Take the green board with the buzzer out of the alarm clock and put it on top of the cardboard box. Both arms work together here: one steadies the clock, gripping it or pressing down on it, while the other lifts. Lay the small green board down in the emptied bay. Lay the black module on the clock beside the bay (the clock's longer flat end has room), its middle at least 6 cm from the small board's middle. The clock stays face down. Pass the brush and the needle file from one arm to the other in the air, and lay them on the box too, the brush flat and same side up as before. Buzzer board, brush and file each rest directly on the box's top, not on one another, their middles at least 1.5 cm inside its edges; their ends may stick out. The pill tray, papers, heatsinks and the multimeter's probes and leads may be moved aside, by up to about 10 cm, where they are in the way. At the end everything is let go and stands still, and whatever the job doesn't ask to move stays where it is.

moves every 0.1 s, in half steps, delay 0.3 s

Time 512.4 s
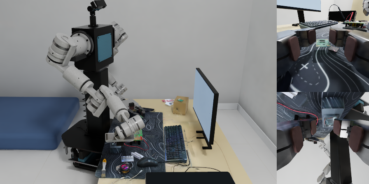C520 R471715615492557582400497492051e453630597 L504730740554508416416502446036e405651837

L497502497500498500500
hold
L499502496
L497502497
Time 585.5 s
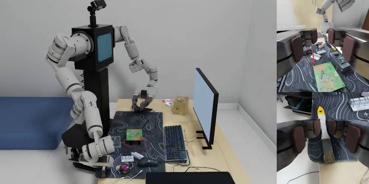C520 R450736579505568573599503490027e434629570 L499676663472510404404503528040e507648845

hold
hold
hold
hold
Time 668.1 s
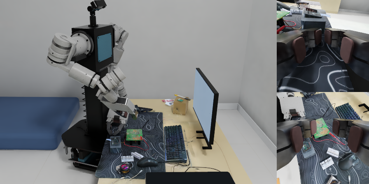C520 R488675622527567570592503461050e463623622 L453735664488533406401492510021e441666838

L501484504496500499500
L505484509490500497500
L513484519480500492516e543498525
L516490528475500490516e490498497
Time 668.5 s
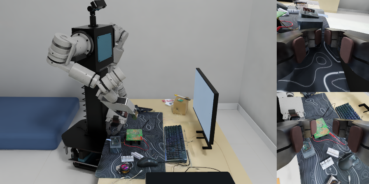C520 R488675622527567570592503461050e463623622 L452734663487533407401492511021e440666838

L522492522481498494500
L500500500500500500500
L500500500500500500500
L496510501504500505500
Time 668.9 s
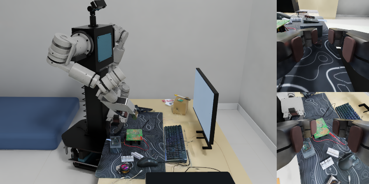C520 R488675622527567570592503461050e463623622 L453732666487525404401498513036e445666841

L494504500
hold
hold
hold
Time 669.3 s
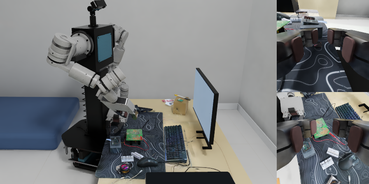C520 R488675622527567570592503461050e463623622 L452731665487525404401497513037e446666841

hold
hold
hold
hold
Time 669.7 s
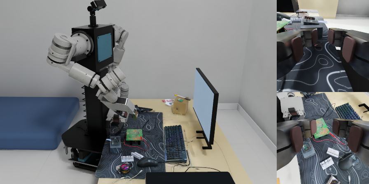C520 R488675622527567570592503461050e463623622 L452731665487525404401498513038e446666841

hold
hold
hold
hold
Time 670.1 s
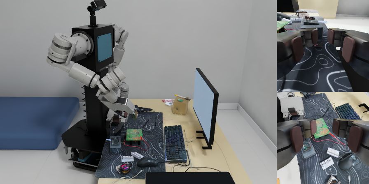C520 R488675622527567570592503461050e463623622 L453731665487525404401498513037e446666841

hold
hold
hold
hold
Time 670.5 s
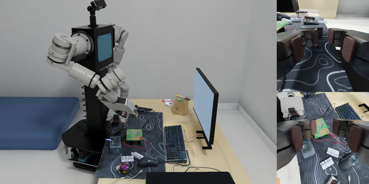C520 R488675622527567570592503461050e463623622 L453731665487525404401498513038e446666841

hold
hold
hold
hold
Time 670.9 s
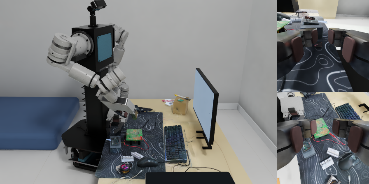C520 R488675622527567570592503461050e463623622 L453731665487525404401498513037e446666841

hold
hold
hold
hold
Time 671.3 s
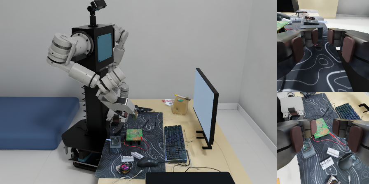C520 R488675622527567570592503461050e463623622 L453731665487525404401498513037e446666841

hold
hold
hold
hold
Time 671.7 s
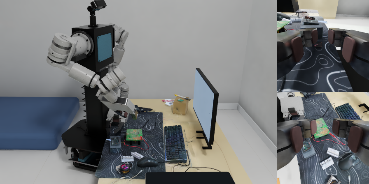C520 R488675622527567570592503461050e463623622 L453731665487525404401498513038e446666841

hold
hold
hold
hold
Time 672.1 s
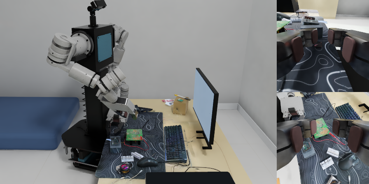C520 R488675622527567570592503461050e463623622 L453731665487525404401498513037e446666841

hold
hold
hold
hold
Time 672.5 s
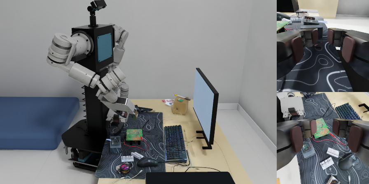C520 R488675622527567570592503461050e463623622 L453731665487525404401498513037e446666841

hold
hold
hold
hold
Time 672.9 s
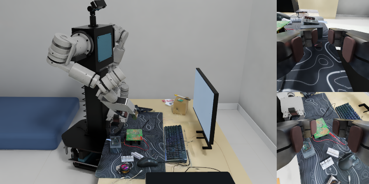C520 R488675622527567570592503461050e463623622 L453731665487525404401498513037e446666841

hold
hold
hold
hold
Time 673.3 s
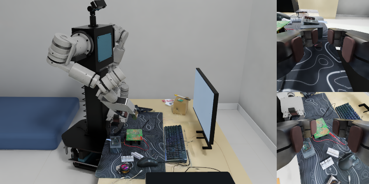C520 R488675622527567570592503461050e463623622 L453731665487525404401498513037e446666841

hold
hold
hold
hold
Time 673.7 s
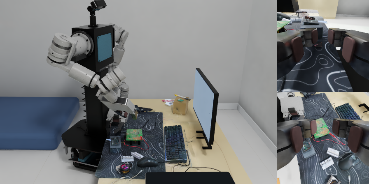C520 R488675622527567570592503461050e463623622 L453731665487525404401498513038e446666841

hold
hold
hold
hold
